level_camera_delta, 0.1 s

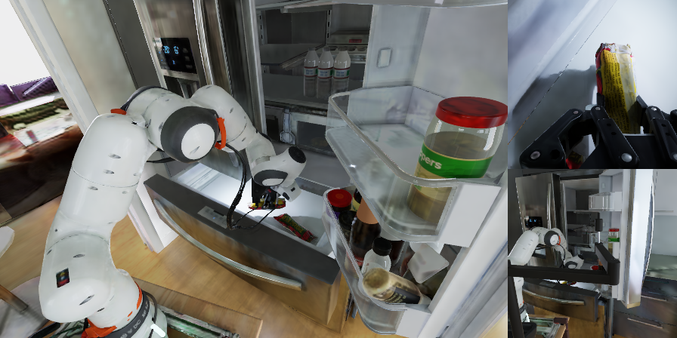R -35 728 782, -38 87 31, 3 -32 95, 36. Camera 862, -6 57 82, 99 11 0

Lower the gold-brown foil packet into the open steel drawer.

R500522508501500499464
